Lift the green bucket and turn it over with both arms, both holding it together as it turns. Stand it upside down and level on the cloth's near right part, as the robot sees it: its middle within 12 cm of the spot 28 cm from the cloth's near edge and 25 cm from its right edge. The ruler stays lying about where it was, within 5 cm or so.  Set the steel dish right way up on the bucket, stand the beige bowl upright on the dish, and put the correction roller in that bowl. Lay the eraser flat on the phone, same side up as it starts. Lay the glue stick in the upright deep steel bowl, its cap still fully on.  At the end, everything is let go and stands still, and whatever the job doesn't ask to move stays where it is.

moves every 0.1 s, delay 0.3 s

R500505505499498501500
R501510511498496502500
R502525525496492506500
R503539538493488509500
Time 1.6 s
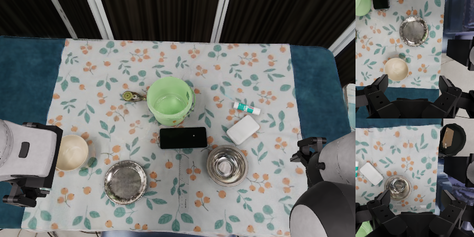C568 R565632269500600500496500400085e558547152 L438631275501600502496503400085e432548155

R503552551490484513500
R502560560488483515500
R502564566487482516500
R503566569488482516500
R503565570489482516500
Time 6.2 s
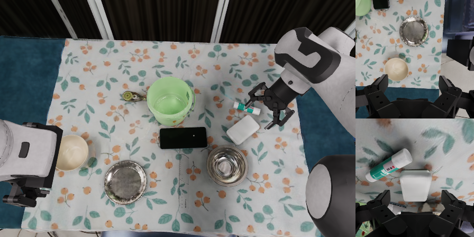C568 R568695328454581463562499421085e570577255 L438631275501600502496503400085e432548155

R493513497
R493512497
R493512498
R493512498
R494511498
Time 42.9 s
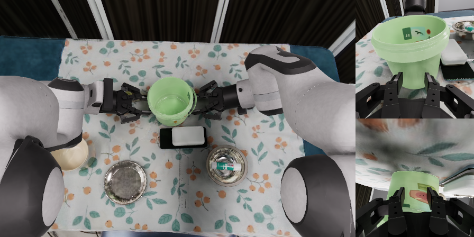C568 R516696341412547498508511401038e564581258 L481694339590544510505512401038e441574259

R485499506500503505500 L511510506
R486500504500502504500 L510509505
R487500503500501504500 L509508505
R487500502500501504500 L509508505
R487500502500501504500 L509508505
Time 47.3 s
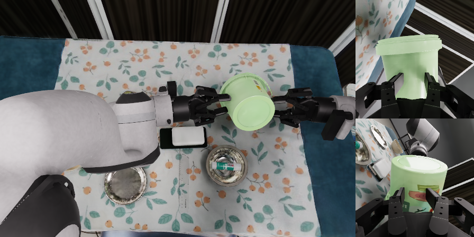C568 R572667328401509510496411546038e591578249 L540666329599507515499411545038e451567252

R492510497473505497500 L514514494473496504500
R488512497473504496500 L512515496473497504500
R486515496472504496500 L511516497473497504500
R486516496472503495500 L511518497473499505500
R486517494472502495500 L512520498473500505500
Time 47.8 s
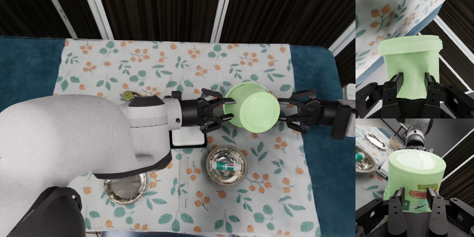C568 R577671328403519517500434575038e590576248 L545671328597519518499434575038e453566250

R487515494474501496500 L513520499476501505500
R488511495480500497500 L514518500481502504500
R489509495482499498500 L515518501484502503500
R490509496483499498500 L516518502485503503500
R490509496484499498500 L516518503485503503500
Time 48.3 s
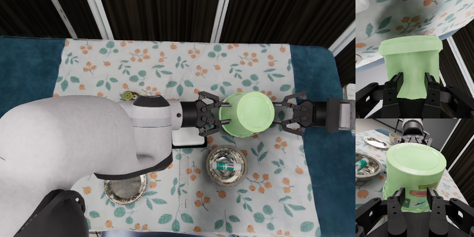C568 R576678328406530515501459591038e586576249 L543677327594530516497460592038e454566250

R490509498485499498500 L516517503486503502500
R490510499486499494500 L515518504488502507500
R490511499487499490500 L515518503489501511500
R489508500490499490500 L515515504492501511500
R489502499493499493500e480495503 L516509503495501507500
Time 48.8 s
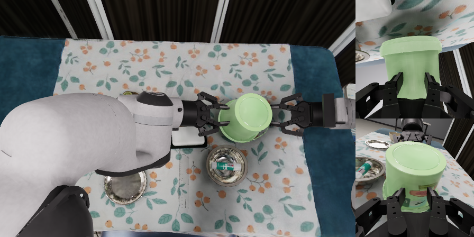C568 R576682327408537511503478598038e584576250 L543681326592537509498480598038e455568251

R488497497495498497500e485495502 L516504503498502503500
R487497494496498500500 L515502501499503501500
R486497494497498501500 L514501502499503500500
R486497494497499502500 L514501502499503500500
R487497494497499502500 L514501502499503500500
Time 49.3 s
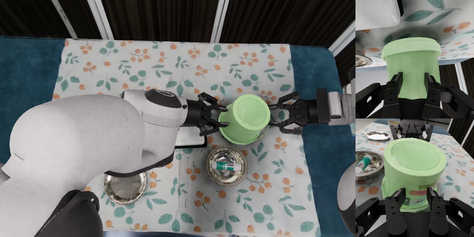C568 R576686328413548508501485599038e579575251 L543685327588547508498487599038e457568250

R487497494497499502500 L514500502499503500500
R487497494497499502500 L514500502499503500500
R487497494497499502500 L514500502499503500500
R487497494497499502500 L514500502499503500500
R487497494497499502500 L514501502499503500500
R487497494497499502500 L514500502499503500500
R487498495497499502500 L514502502499503500500
R487498495497499502500 L514503502499503500500
R487500495497499502500 L513506502499503500500
R488501496497499502500 L513509501499503500500
R491502496497499502500 L510511501499503500500
R494503497497499502500 L507513501499503499500
R501502497497499502500e496508507 L500510501499503499500
R508501497497499502500e498510508 L493507501500503499500
R521496498498498502518 L482499501502505500500
R534491500500498502518 L471494500504508501500
R550482502505496502538 L459491497511515504500
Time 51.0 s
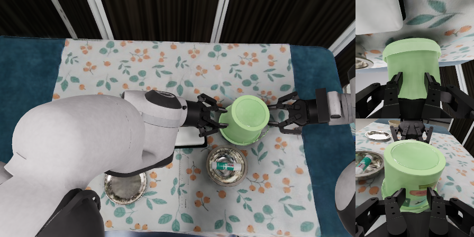C568 R576686328413548507501486599038e579575251 L542686326588547507498488599038e457569251

R562475502508494501526 L451489493517521507500
R569471501511492500529 L447488488522527508500
R570470499512490500519 L447489483525531509500
R557478498510491500509 L448491481526535508495
R544487498507491500500 L449495480525536507495
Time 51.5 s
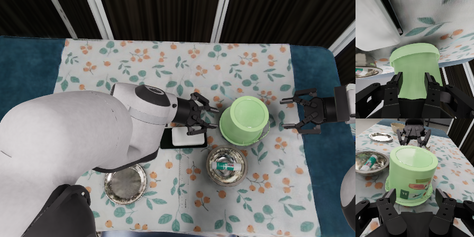C568 R587679327412547509500482598071e582575251 L533686325586551500513478597038e455567250

R526498498504492500500 L450499480524537505495
R514506498501493500500 L449502481524538504500
R507509498500494500500 L449505481523539503500
R506509497499495500500e501515510 L449506482522540502500
R506507496500495500500e500514509 L449505482520541500500
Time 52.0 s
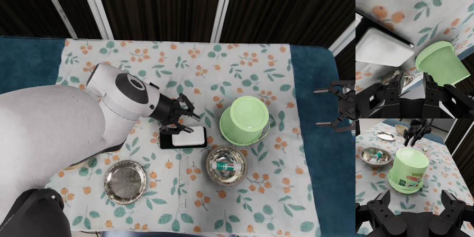C568 R604668328412546510495470595085e590577249 L516685319576562483554454570033e450563247

R507505497500496499500 L449505484519541499500
R506504499500497499500 L449504486517541497500
R505503502 L449504488516542496500
R503501502 L449505488515543495494
R501499501 L449506489514543494494
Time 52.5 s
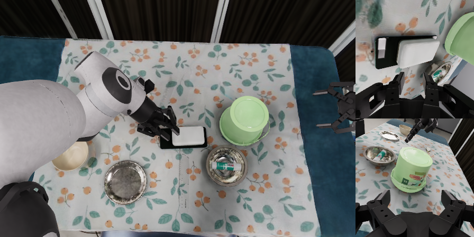C568 R605670327412546507492470595085e590580250 L499689312562571465579442520032e447562247

R500498501 L449507490512543492494
R499498500 L449508490510543492500
R499498500 L449510491508543491500
R499498501 L448511492506543490500
R499498501 L450513493504542489500
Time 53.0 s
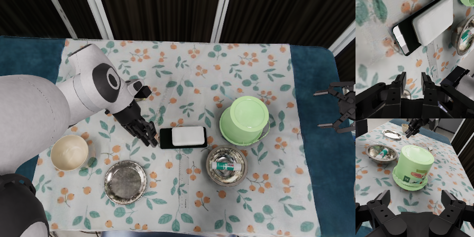C568 R606671327412547505490471595085e590582252 L483690306546575452573438471027e444562248

R499498501 L452514494502541489500
R499498501 L461513497501532491500
R499498501 L469512500500525493500
R499498500e496500502 L480509503499515496500
Re496500502 L486507505498509498500
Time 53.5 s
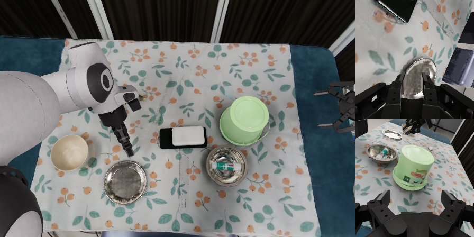C568 R606671327412547505489471595085e590582252 L465692299524576439534435432026e442563249

L490505506498505499500
R498502499 L490505507498503500500
R498503499 L490505507499503500500
R499503499 L490505507499503500500
R500502499 L492505506
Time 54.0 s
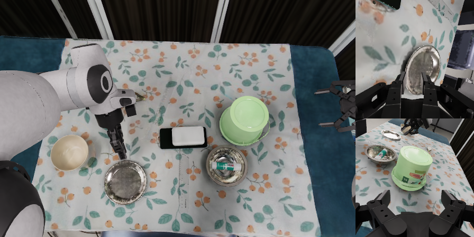C568 R606670327412547506490470595085e589582252 L461694298519575437521434428026e441564250

L495504505
L498503503
hold
hold
L501498498
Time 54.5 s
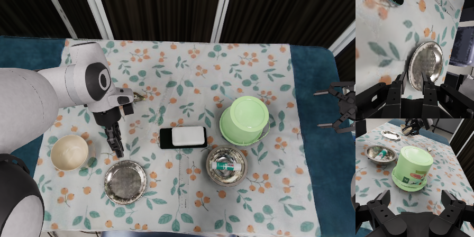C568 R606670327412546506491470595085e589582252 L459695299518574436519433428026e440566252

L500497498
L500498498
L499498498
L499498498
L499498498
L499498498
L500498498
L500498498
L500498498
L500498498
L500498498
L500498498
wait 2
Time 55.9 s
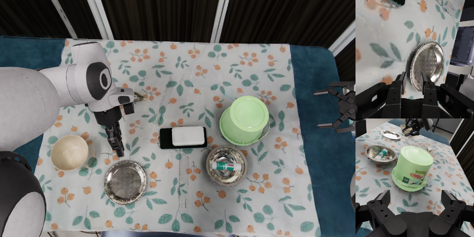C568 R606670327412547506491470595085e589582252 L459695300517574435518433428026e440567253

hold
hold
L500502501
L500502502
L498507499500499501500
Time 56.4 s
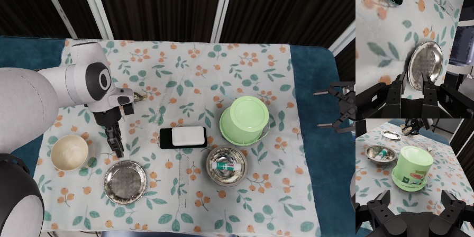C568 R606671327412547506491470595085e589582252 L459694299517574435518433428026e440566252

L496512497
L496515496
L496517496
L497516497
L498514499
L499514499
L500515498
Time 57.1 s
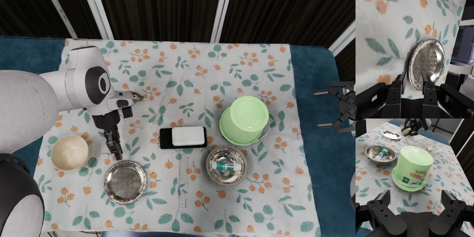C568 R606671327412547506491470595085e589582252 L457697297517575436520433428026e440566252

L501516498
L501515498
L502513500
L502511502
L502510503
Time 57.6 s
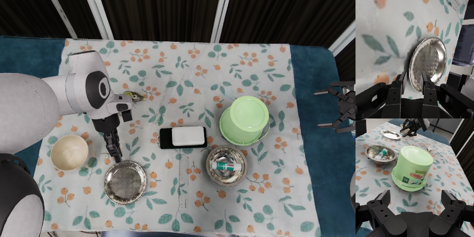C568 R606671327412547506490470595085e589582252 L457699295517575436520434428026e440566252

L501509504
L501509504
L501507504
L502504504
L502501504
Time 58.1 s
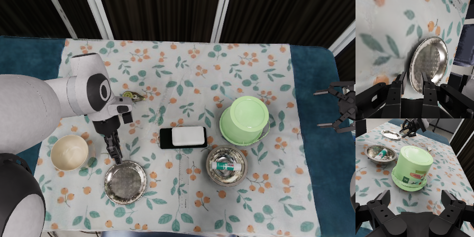C568 R606671327412547506490470595085e589582252 L457700295517575436520434428026e440566253

L502499504
L502498502
L501497500
L501498498
L500498498
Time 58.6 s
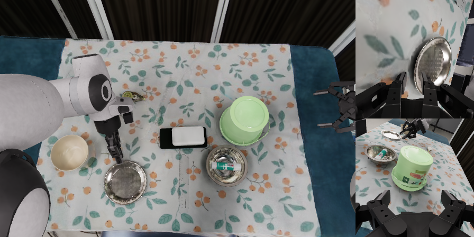C568 R606671327412547506490470595085e589582252 L457702296516575436520434428026e440568254

L500498497
L500498498
L500498498
hold
hold
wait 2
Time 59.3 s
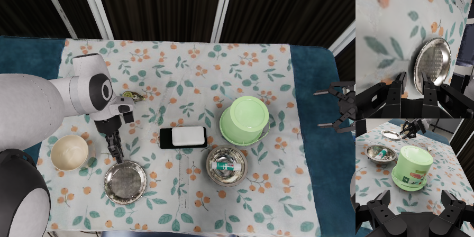C568 R606671327412547506491470595085e589582252 L457702296517575435519433428026e440568254

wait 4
L503500498
L505501496
L505501494
L505500491
L504500489
L504500488
L503499489
L502498491
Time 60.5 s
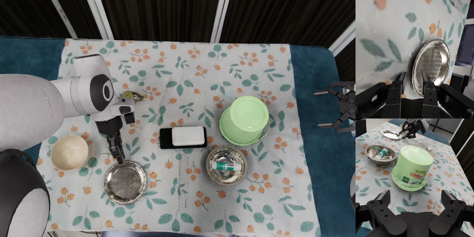C568 R606671327412547506491470595085e589582252 L458702295517574435519433428026e440568254

L502498493
L501498496
L501498498502499501474
L501498499503499501474
L501498499503499501476
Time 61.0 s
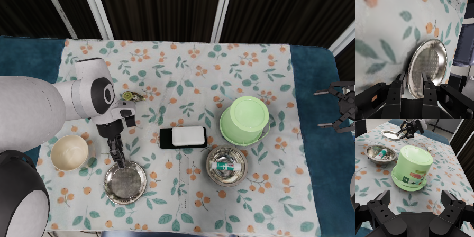C568 R606671327412547506491470595085e589582252 L459702292517573434518431430026e440568254

L501498498502499501492
L501499498502499501494
L501499498501499501494
L501500499500500501494
hold
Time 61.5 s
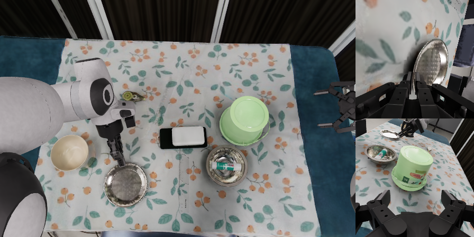C568 R606671327412547506491470595085e589582252 L459702292517574435519433428006e440567253

hold
L499501501
L498501501
L498496502499500501494
L498491502498500500494
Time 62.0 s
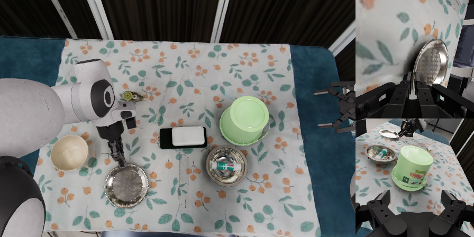C568 R606671327412547506491470595085e589582252 L460702291517575436519433428006e441566252

L504478505497498500494
L511466508495496499494
L529458516497490500494
L543455523499485500494
L556456527501481501494
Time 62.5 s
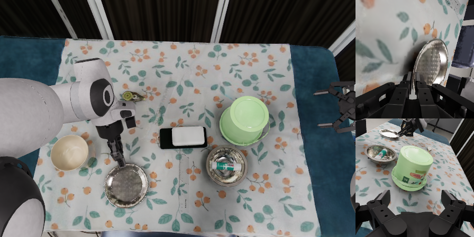C568 R606671327412547506491470595085e589582252 L460700291518574435521433429006e441565251

L563458528502479501494
L565460528501478501494
L564462529501478501494
L563464531501477501494
L563465532501477500494
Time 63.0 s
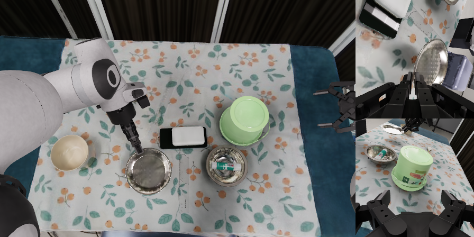C568 R606671327412547506491470595085e589582252 L475687299530574440535433434006e442561247

L564465533501477499494
L564465533501477499494
L564467533500476498494
L565469533499476498494
L566479533498477497494
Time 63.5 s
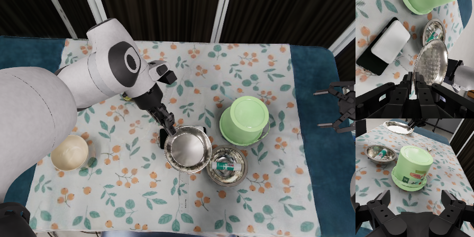C568 R606671327412547506491470595085e589582252 L502671311547576455555435449006e446558243

L567489534498477497494
L566502534498478496494
L564514535497480496494
L551525530497485496494
L538531526497490496494
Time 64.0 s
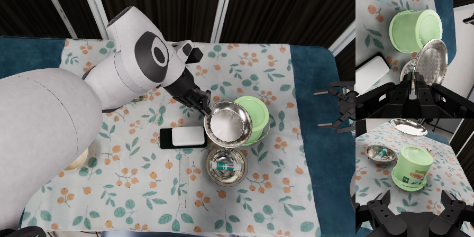C568 R606671327412547506491470595085e589582252 L527661321561574472567433469006e451558241

L523530520498494497494
L513526517499497497494
L508519514
L507513511
L507508510
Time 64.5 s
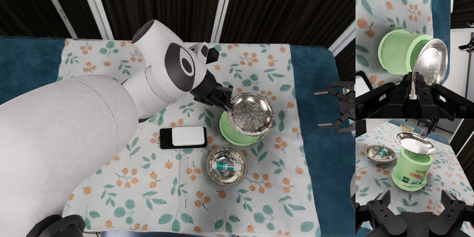C568 R606671327412547506491470595085e589582252 L541668327566572481570431482006e456563245

L507506509
L508505509
L508505509
L507505509
L507505509
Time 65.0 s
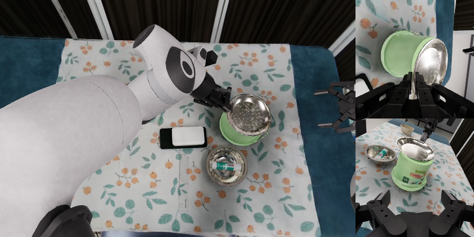C568 R606671327412547506491470595085e589582252 L541671328567572481570431484006e457565247

L507505508
L504505507
L502503505
L499501502
hold
L498499498
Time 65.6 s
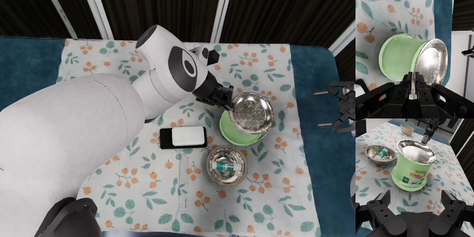C568 R606671327412547506491470595085e589582252 L543672330568571482569429483006e458567249

L498499497
L499499497
L499499497
L499499497
L499499497
L499499497
L499499497
L499499497
L499499497
L499499497
L499499497
L499499497
L498499498
L498499498
L498499498
L498499498500500501518
L499499499500500501518
L499500500500500501518
L499500501500500501506
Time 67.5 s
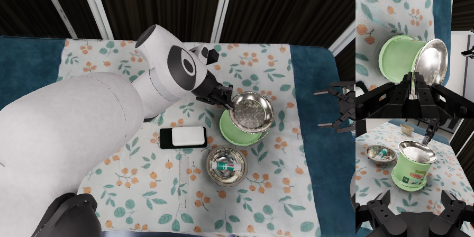C568 R606671327412547506491470595085e589582252 L543673330569570481568429483006e457568250

hold
hold
hold
hold
hold
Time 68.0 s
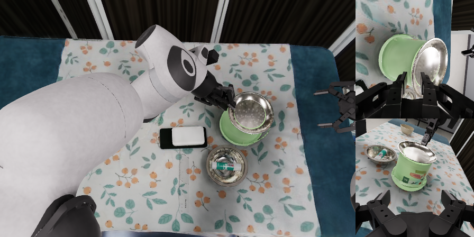C568 R606671327412547506491470595085e589582252 L543672330568571481568429482023e457567249

hold
hold
L496497502
L491495503
L477492503500500502500
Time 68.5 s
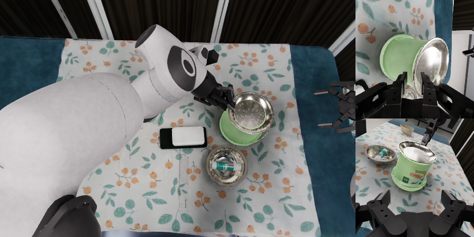C568 R606671327412547506491470595085e589582252 L543673330568571481569430482023e457567249

L464490502501500503500
L448493494502500508500
L437497484503500512500
L431502474504500515500
L429504468505500517500
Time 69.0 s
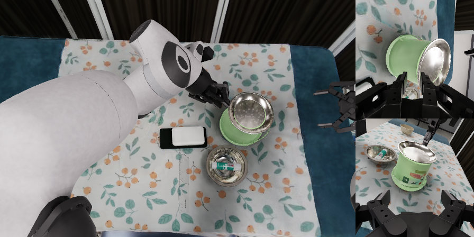C568 R606671327412547506491470595085e589582252 L537671332566573482571432482023e456565248

L429506466506499519500
L430507465506499520500
L431508465507499520500
L432508466507499520500
L433508466508499519500
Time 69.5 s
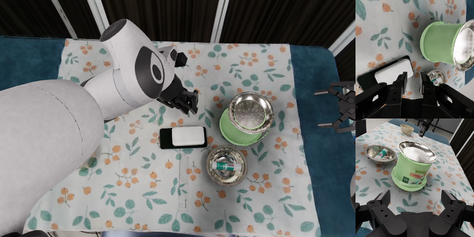C568 R606671327412547506491470595085e589582252 L511673325548586485583449478023e451556238

L433508467507500519500
L433507467507500519505
L433507468507500519505
L434506469508500518505
L435506468508500518500
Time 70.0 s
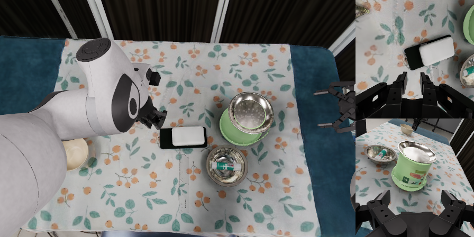C568 R606671327412547506491470595085e589582252 L484676314523597491594475476024e446548226

L436506468508501518500
L437506468507501517500
L440505470507501516500
L442505472507501515500
L454504478506500511500
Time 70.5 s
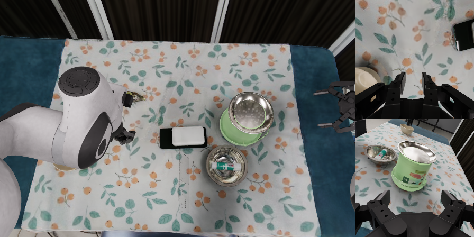C568 R606671327412547506491470595085e589582252 L456679304495600498597504475029e440543216

L467502483505500508500
L483500491504501503500
L494499497503501501500
hold
hold
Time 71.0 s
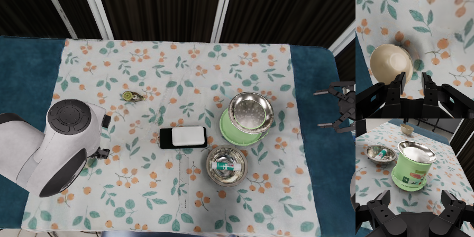C568 R606671327412547506491470595085e589582252 L437682295476597504594524476029e435541210

hold
hold
hold
hold
hold
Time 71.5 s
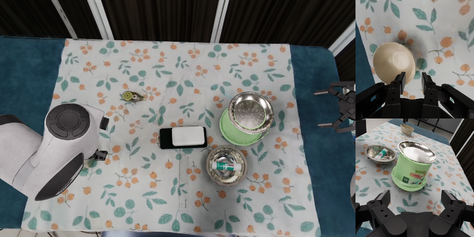C568 R606671327412547506491470595085e589582252 L436681295475597505594526476029e435541209

hold
hold
hold
hold
hold
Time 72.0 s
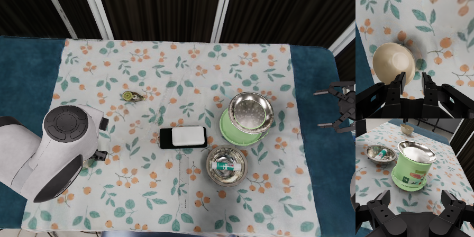C568 R606671327412547506491470595085e589582252 L436681295476597506594525476029e435541208

hold
L497512500
L495521501
L494528502
L494530503
L495532504
L495530505
L495528505
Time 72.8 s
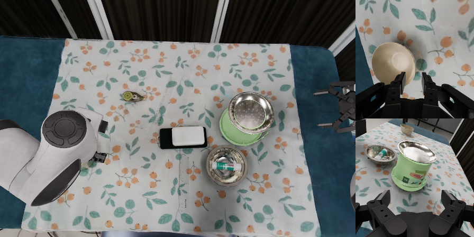C568 R606671327412547506491470595085e589582252 L435683294476597508593525475029e435541209

L495525506
L494522507
L494521508
L494521508
L494519508
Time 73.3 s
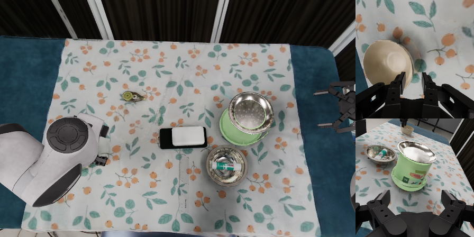C568 R606671327412547506491470595085e589582252 L434690293477597507594525475029e436542215

L495517509
L496514509
L496512510
L496511510
L496511510
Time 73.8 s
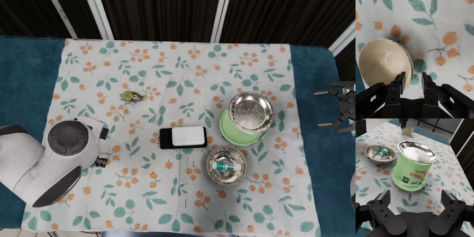C568 R606671327412547506491470595085e589582252 L434693292477597507594524475029e436543218

L496511508
L498511505
L500508502
L501505500
L502500499
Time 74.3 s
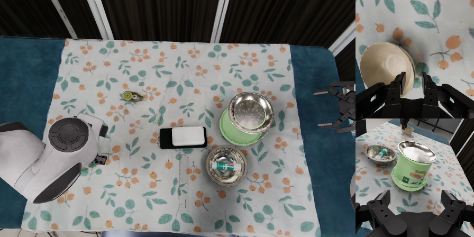C568 R606671327412547506491470595085e589582252 L433694295476597507594525475029e437544220

L502497499
L501495499
L501495498
L500495498
L500496498
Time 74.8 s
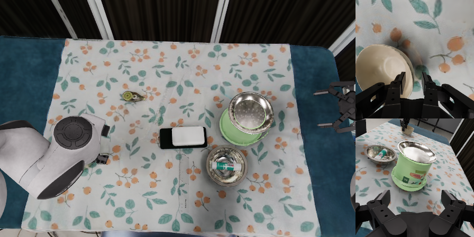C568 R606671327412547506491470595085e589582252 L433697295476597506594525475029e438546224

L500496498
L500496498
L500496498
L500496498
L500497497
L500498496
L500500495
L499500496
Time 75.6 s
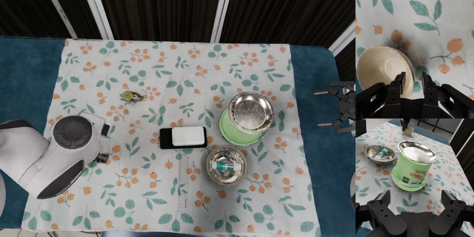C568 R606671327412547506491470595085e589582252 L433696296476597507594525475029e438545223

L499500498
hold
hold
hold
L500500501500501500471
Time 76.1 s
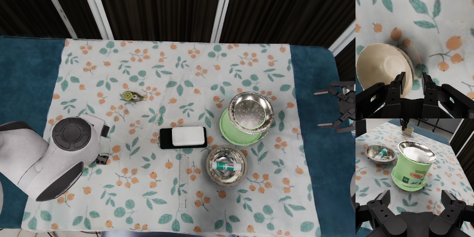C568 R606671327412547506491470595085e589582252 L433696295476597507594525475029e437545222

L500500501500501500471
L500500501500501499474
L500500501500501499490
L500501501500501500495
L500501501500501500495
